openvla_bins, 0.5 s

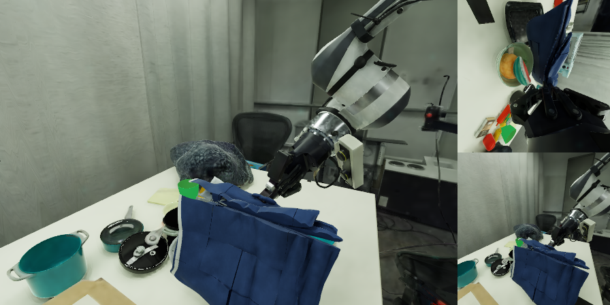R 75 92 451, -71 68 -20, -40 -62 -68, 9. Camera 449, -1 -95 -32

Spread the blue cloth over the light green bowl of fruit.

152 147 162 112 123 141 0
